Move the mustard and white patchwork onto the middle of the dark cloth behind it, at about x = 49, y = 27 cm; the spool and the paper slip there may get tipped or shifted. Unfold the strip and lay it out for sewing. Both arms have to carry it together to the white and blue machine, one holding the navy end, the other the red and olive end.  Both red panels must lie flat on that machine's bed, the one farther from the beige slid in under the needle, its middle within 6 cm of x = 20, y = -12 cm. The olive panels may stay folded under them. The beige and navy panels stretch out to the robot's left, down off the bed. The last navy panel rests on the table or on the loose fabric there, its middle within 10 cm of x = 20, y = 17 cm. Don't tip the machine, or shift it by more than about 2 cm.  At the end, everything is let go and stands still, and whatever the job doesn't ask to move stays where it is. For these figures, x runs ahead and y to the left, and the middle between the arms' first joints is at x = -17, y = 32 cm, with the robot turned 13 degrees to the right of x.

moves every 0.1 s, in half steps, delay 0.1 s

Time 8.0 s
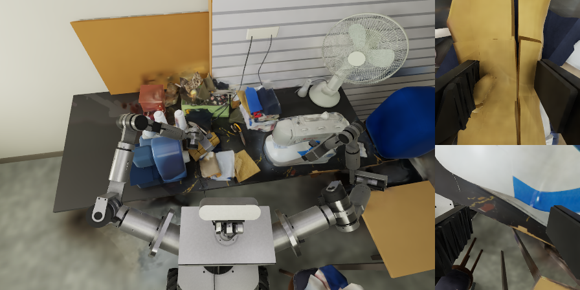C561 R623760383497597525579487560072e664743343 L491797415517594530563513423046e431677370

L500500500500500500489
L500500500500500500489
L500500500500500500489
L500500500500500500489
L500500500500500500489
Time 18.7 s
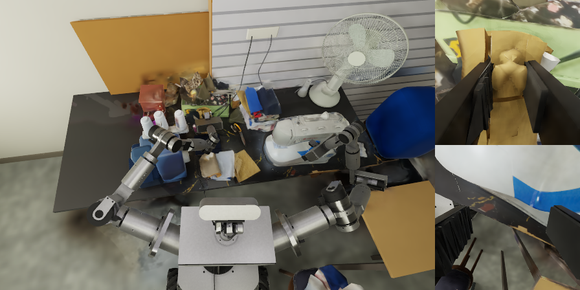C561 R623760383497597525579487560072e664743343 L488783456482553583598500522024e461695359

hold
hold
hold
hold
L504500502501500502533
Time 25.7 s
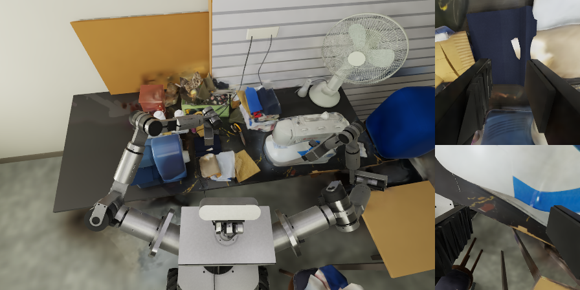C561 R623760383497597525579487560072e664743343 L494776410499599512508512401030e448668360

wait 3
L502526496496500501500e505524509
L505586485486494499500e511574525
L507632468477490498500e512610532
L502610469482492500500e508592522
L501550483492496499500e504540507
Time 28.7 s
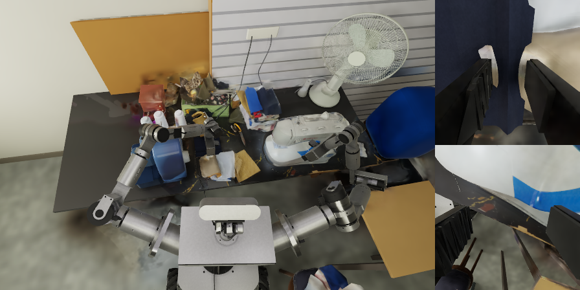C561 R623760383497597525579487560072e664743343 L495802405500600499516499401030e449690366

L500504500
L500504500
L500506500
L500506500
L499502498500500500469
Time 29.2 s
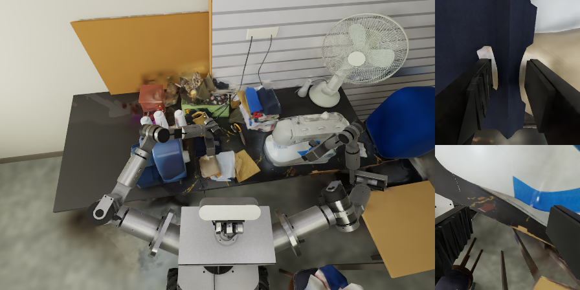C561 R623760383497597525579487560072e664743343 L495804405500600499516499401030e450691366

L500500500500500500469
L500500500500500500483
L499502498500500500483
L500500500500500500483
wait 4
R489498496499498498500 L500490500504500502490
R478496490496494498500 L501478502510500502490
R474494491496494498500 L498476501510500502490
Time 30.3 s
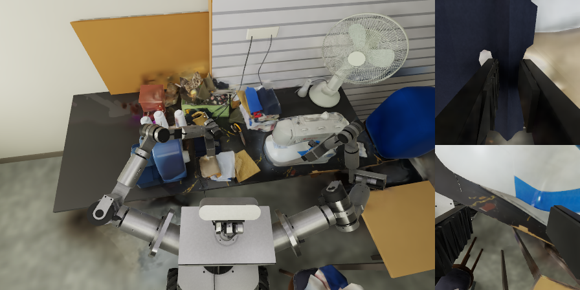C561 R622760382497597524579488560072e663742345 L495803404500600502516502401017e450689365

R474496491497494497500e494484521 L500476500508500501490
R474494491497494497500e498480520 L500474503510500502490
R478494490497494497500 L498474501510500502490
R475496492496494498500 L498474501510500502490
R474496494496494498500 L498474501507502502490
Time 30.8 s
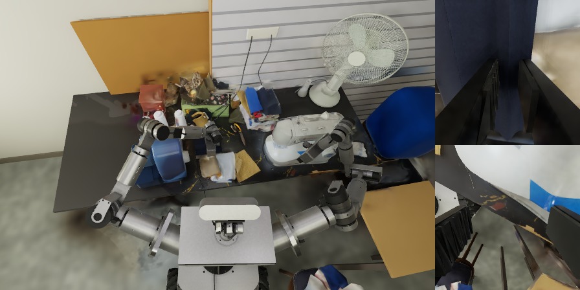C561 R615759379498598521575488565072e659740352 L495797405498599511516511402017e451679363

R474494494499494498500e493480522 L501472502
R472496492496494498500e497476521 L501472502503500500490
R475496492495494497500 L500472503
R474494494497494497500 L500472500503500500490
R474494494499492498500 L500472500504500499490
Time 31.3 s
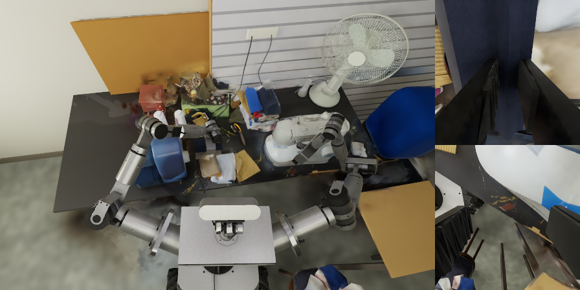C561 R608758377499599517571489569072e654737358 L495790405497599514515514402017e451673361

R474496494497492500500e488482520 L500472500504500499490
R483498496e503478513 L501480502
R486498499 L500482503501500502490
R480498498499498498500 L500476500503502500490
R477498498 L500472500
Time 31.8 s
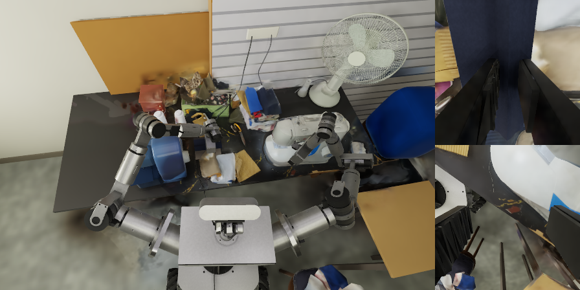C561 R602757376499599515568490573072e650734362 L495784405497599517515517403017e451668359

R476498500500496500500e489490512 L500472500503500500490
R476498500e492488512 L501472502
R479496500500498500500 L501470502504500502490
R479496500498496501500 L501472502
R477498498 L500472500
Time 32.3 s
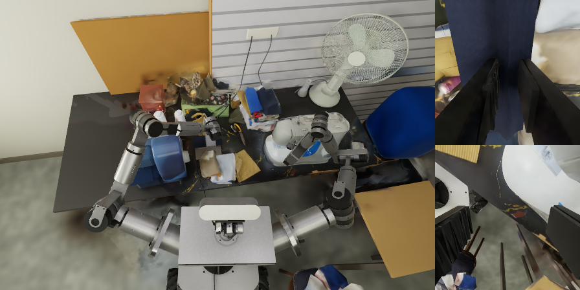C561 R596757375499599514566490575072e645733366 L495776406497598520514520403017e449662356

R479500500501498502500 L500474500503500500490
R477500501 L501474502
R479498503501498502500 L501472502503502500490
R477498504500496503500 L501470502504502499490
R476498502 L500470500
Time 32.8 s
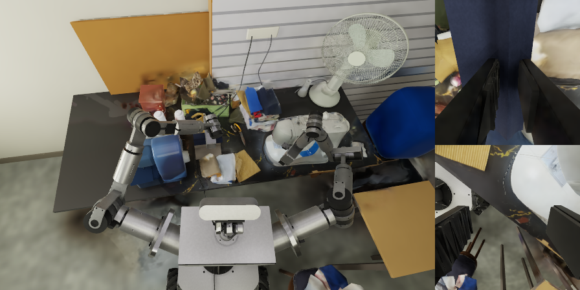C561 R590756376497599514564491576072e640733368 L495769405497597522514522403017e448658354

R477498501501498502500 L500472500503500500490
R476500502 L501472502
R479500503501498502500 L501472502504500502490
R480498504 L500474500
R478498505500498503500 L500472500
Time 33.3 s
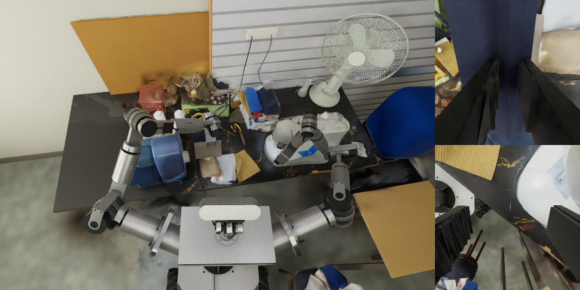C561 R584756376495599515563491577072e635733370 L495761406496597525513525404017e447653352

R477500504 L502472499503500500490
R478500505501498502500 L503472500504502499490
R478498505 L501472502
R478498505501498502500 L500472500503500500490
R478500505e474510501 L500472500
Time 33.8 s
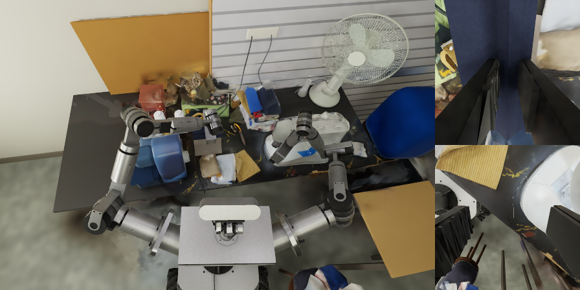C561 R578756378493599515562492578072e630733372 L495754406496596527513527405017e446650349

R480500504501496502500e473512499 L501472502503500500490
R478500505501498504500 L500474500503500500490
R480500507 L500472500503500500490
R480498507501500504500 L501472502503502500490
R478498508502498506500 L503472500503502500490
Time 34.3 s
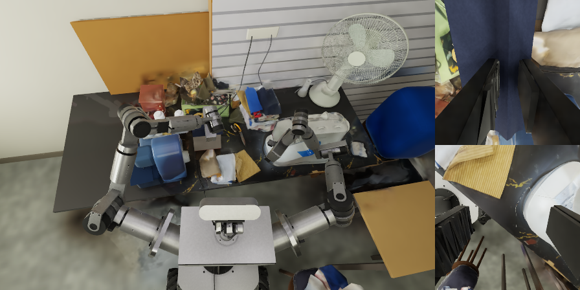C561 R572756379490598516561493579072e625734372 L494747406495595530513530405017e445646347

R478500508 L500472500503500500490
R480500507503500503500e476512497 L500472500504500499490
R480498507504500505500e476516494 L501472502
R480498507502500506500 L500474500503500500490
R481500508502500506495 L500474500504500502490
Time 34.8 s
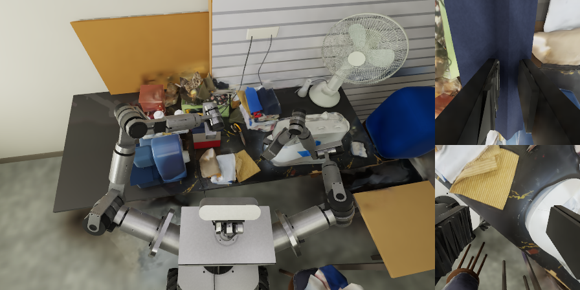C561 R566755382486597519561493579072e621736372 L495739406496595532512533406017e443643344

R482500510502500506495 L501472502
R481498511502500506495 L503472500503502500490
R481498511502502506495e481516493 L502472499
R482500510504502507495e478520490 L500472500503500500490
R479500510504500507495 L501472502
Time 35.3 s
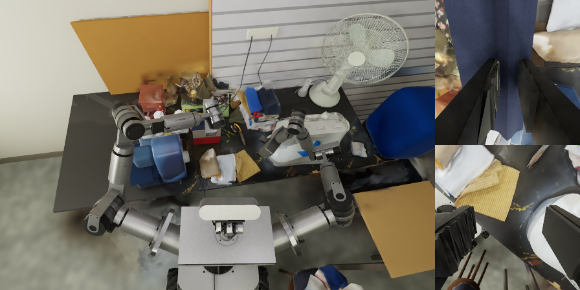C561 R561755385480596522562495578063e619738371 L495732406495594535512535407017e442641342

R481498511502502506500 L500472500503500500490
R482498510502502506500 L500472500
R485500510504500507495 L501472502503502500490
R483498511504502507495e485520489 L501472502504502499490
R485498510505502506495e480520488 L502472499
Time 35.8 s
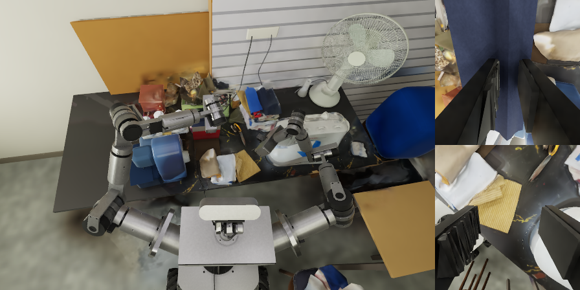C561 R556755388474593525563496578056e618740370 L495725406495593537511538408017e442639340

R481498508504500507495 L502472499503500500490
R485500510504502507500 L501472502
R485500510504502507500 L501472502503500500490
R485498510504502507500 L500472500504500502490
R485498510504502507500e488516489 L500474500
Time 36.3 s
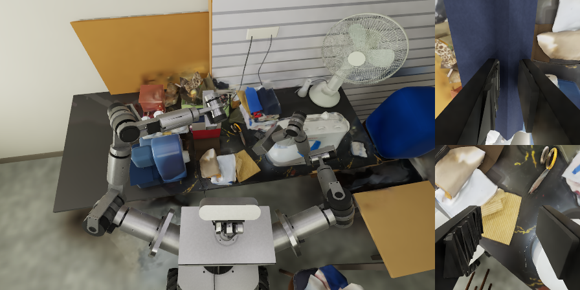C561 R552754391468590530565498576051e616744368 L494717406495592540511540409017e441637337

R487498509504500507495e487518488 L501474502503502500490
R488498505504500507495 L500472500
R490498506505500506495 L500472500504500499490
R490500506505500506500 L503472500
R490500506504502507500 L502470499503500500490
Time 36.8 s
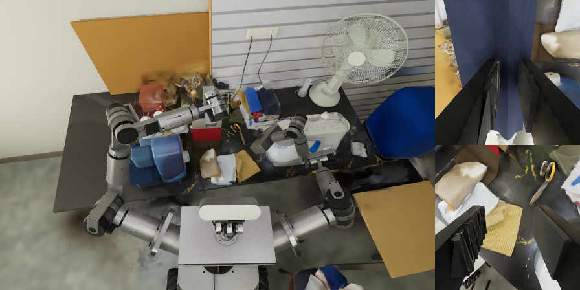C561 R548753393463586534565499576044e615747365 L495710406495590542510543410017e440635335

R490498506504502507500 L500472500
R490498506505500506500e494518487 L500472500503502500490
R491498508505500506500e491518487 L501476502
R491498505505500509500 L501476502503504500490
R491500502506500510500 L503474500503506500490
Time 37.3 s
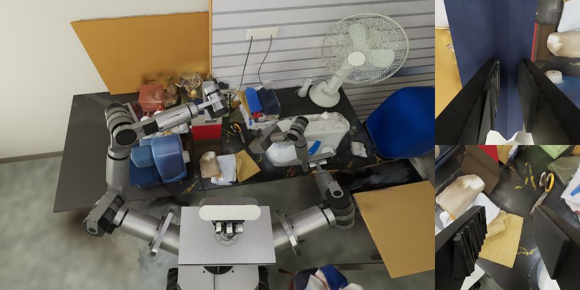C561 R545753395457582538566500575044e615751362 L495702406495589544509545411017e440634334

R493500504508500509500 L502472499503508500490
R491498505508498509500 L503472500503508500490
R491498505508498509500 L502472499503508500490
R497500503505500506500 L502480499
R493500504508500509495 L503480500500512500490
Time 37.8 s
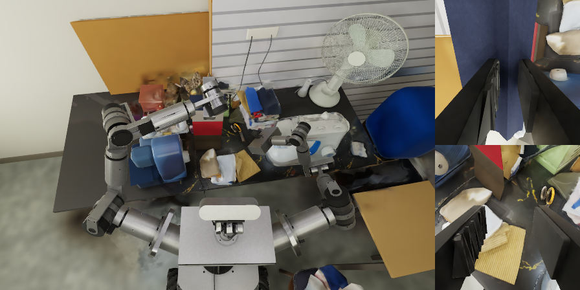C561 R542752396449575543565500576044e618756358 L495695406498588547503547412017e438633332

R487496506513500515495 L506478500500522500490
R488500505512500514500 L504476499502520499490
R493502501508498509500 L503484500502512499490
R491498502509498513495 L506486500500518500490
R487496506513500518495 L506484500500526500490
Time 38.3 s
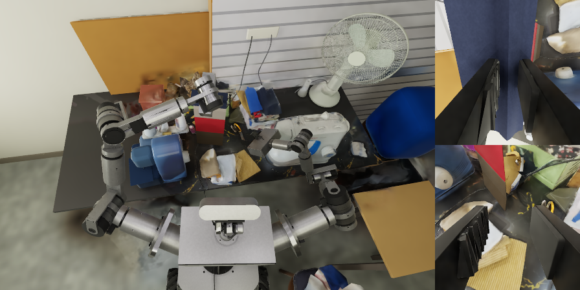C561 R539750398440563550564500577038e623762350 L497690406505588547489548413017e433631333

R490502503512500514500 L506486500502522499490
R488500502512498514495 L506492500502520499490
R488498502510498515495 L507494502500520500490
R491500502509500513500 L505494503500518500490
R491500502509500511500 L504496502500514500490
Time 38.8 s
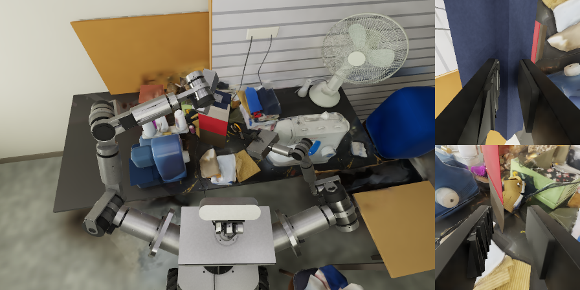C561 R536749399431547556563500578031e628769338 L498687406516587546471549418017e427631335

R491500502508500509500 L504498502500514500490
R493500501508500509500 L505500503502514499490
R493500501506500508500 L504500502502512499490
R493502501506498508500 L503500500500512500490
R494500500506498508500 L501498502500510500490
